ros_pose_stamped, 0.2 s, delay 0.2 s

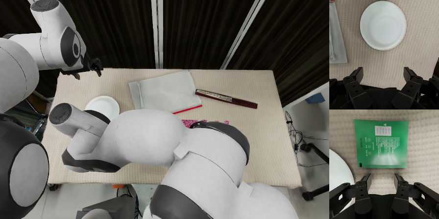R 348 318 17, 0 0 -100, -100 6 0, 45. L 588 350 172, 0 1 -100, -27 96 1, 78. Camera 179 26 831, 39 -1 -92, 6 -100 4
right_pose: {position: {x: 0.3478, y: 0.3179, z: 0.0169}, orientation: {x: 0.685, y: -0.729, z: -0.001, w: 0.001}}
right_gripper: {position: 0.0446}
left_pose: {position: {x: 0.5881, y: 0.3502, z: 0.1721}, orientation: {x: 0.135, y: -0.991, z: -0.003, w: 0.001}}
left_gripper: {position: 0.0782}

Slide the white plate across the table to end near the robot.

right_pose: {position: {x: 0.3482, y: 0.3177, z: 0.0186}, orientation: {x: 0.685, y: -0.729, z: 0.001, w: -0.001}}
right_gripper: {position: 0.0448}
left_pose: {position: {x: 0.5832, y: 0.3570, z: 0.1629}, orientation: {x: 0.179, y: -0.984, z: -0.003, w: 0.001}}
left_gripper: {position: 0.0779}
